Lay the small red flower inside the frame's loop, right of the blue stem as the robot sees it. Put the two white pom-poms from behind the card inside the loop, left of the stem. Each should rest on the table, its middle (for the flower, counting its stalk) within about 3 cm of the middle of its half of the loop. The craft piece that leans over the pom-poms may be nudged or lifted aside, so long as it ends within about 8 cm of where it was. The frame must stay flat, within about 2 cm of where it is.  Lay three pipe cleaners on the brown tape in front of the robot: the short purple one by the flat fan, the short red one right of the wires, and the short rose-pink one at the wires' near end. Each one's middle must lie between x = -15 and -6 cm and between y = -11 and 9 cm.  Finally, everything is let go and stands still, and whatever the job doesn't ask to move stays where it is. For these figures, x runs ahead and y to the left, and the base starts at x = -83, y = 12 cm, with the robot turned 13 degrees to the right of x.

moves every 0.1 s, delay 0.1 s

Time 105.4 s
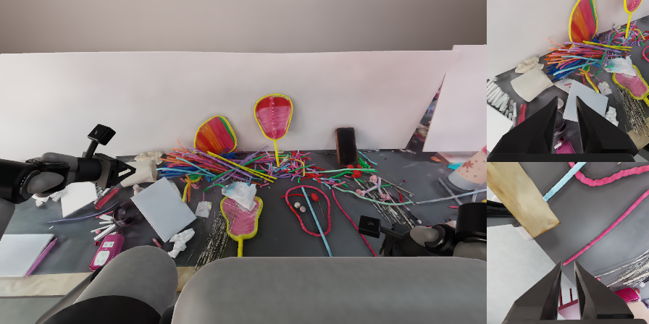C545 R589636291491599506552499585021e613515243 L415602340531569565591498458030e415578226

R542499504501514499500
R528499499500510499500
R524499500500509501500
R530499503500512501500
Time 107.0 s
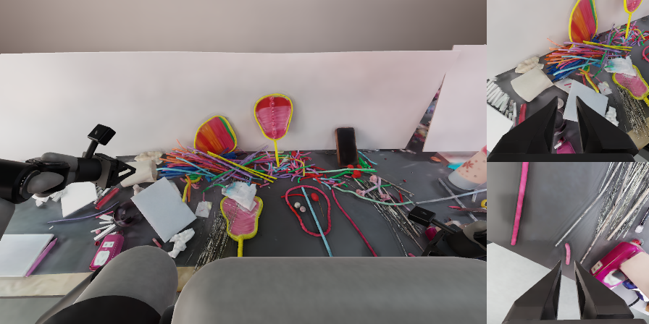C545 R624641294495599509582498557021e614517246 L415602340531569565591498458030e415578226

R504504501
R503504501
R501502501
hold
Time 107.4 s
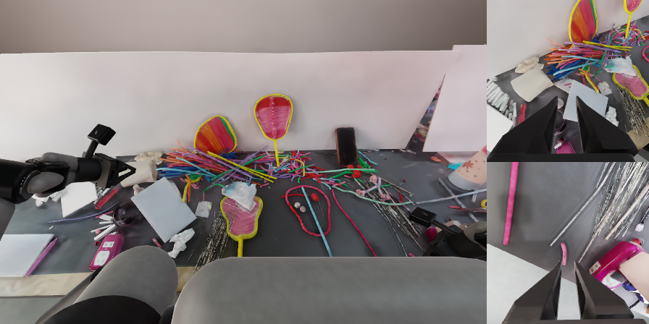C545 R626642294495599509582499557021e614518247 L415602340531569565591498458030e415578226

hold
hold
hold
hold
hold
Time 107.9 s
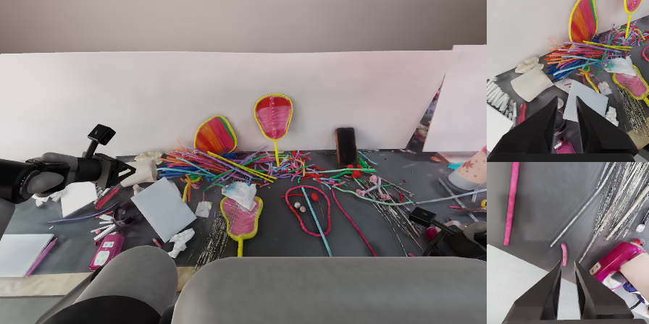C545 R626643294495599509582499557021e614519248 L415602340531569565591498458030e415578226

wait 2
R500502498
R499505497500499500500
R499505496
R498506497
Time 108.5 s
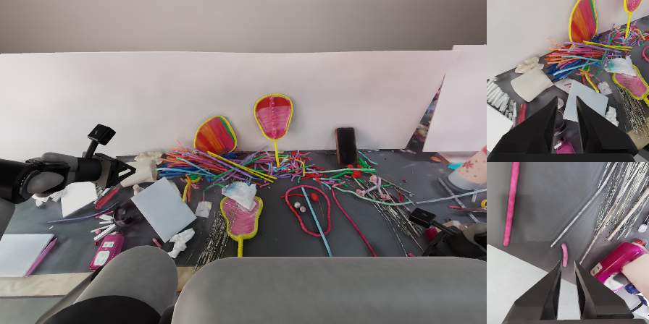C545 R626643294494599509582500557021e614519248 L415602340531569565591498458030e415578226

R500506497500499499500
R500506496
R500507496
R499508497
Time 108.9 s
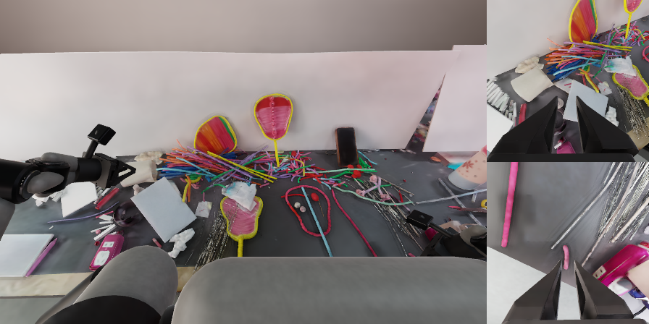C545 R625645294494599510582499557021e615520249 L415602340531569565591498458030e415578226

R499507497
R499507498
R500507498
R500507499
